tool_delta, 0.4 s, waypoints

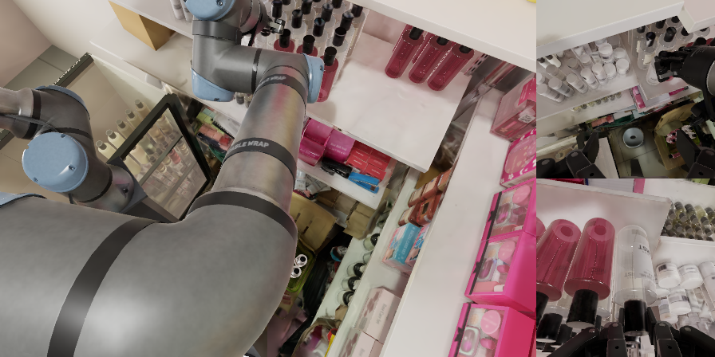R -8 495 596, 26 72 64, -93 0 37, 27. L -211 343 537, 35 89 29, 65 -1 -76, 88. Camera 645, 0 93 37, 100 0 0

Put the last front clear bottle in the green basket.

R499504459500500500473
